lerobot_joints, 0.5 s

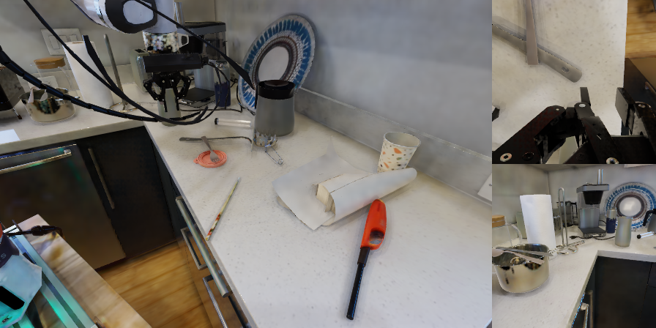R joints -1 -5 0 -127 9 126 -65, 531 17 141, 6 13 -99, -85 52 1, 32. Camera 67 -597 405, 68 48 -55, 57 -82 0
{"j1.pos": -1.2, "j2.pos": -5.4, "j3.pos": 0.3, "j4.pos": -126.8, "j5.pos": 9.3, "j6.pos": 125.8, "j7.pos": -64.9, "grip.pos": 37}

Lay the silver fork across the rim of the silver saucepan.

{"j1.pos": -5.5, "j2.pos": -1.0, "j3.pos": -4.9, "j4.pos": -124.1, "j5.pos": 11.6, "j6.pos": 127.1, "j7.pos": -74.7, "grip.pos": 37}
